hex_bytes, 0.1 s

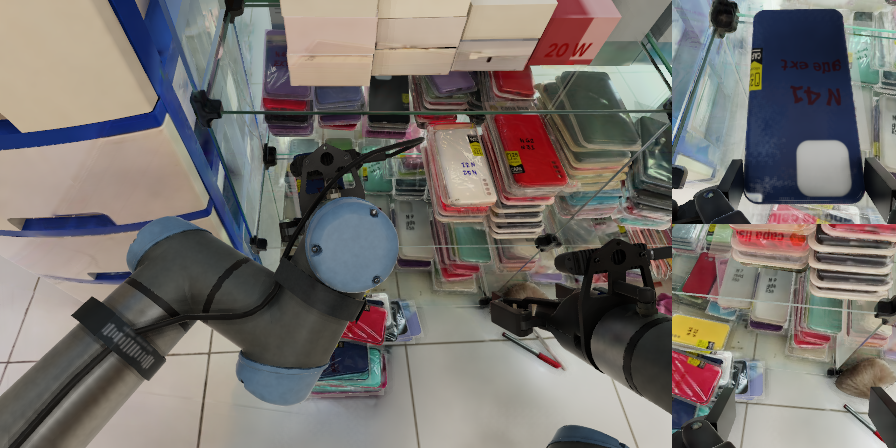R 269 519 182, -7 82 57, 99 -1 13, 88. L -15 531 310, -10 82 56, 99 0 17, 80. Camera 916, 0 87 50, 100 0 0

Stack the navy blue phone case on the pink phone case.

8008008008008008000027E97FF82F8008008002FA
